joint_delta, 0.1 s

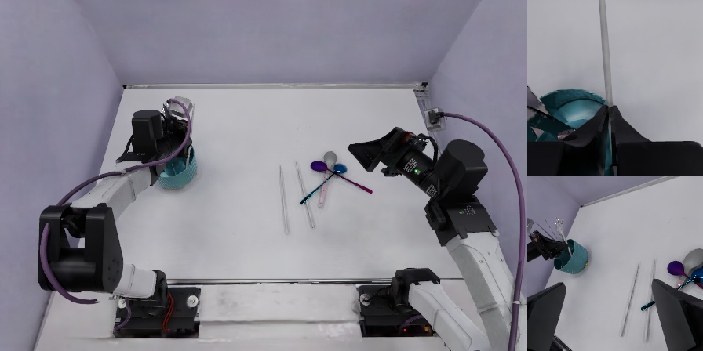R joints 3 45 41 -6 -28 32, 284 -193 287, 84 52 -16, 33 -73 -60, 90. L joints -3 85 50 3 15 9, 416 251 141, 81 -30 -51, -34 -94 0, 5. Camera -110 43 857, 50 -1 -87, -1 -100 0

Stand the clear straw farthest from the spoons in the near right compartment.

L500499496508507502495
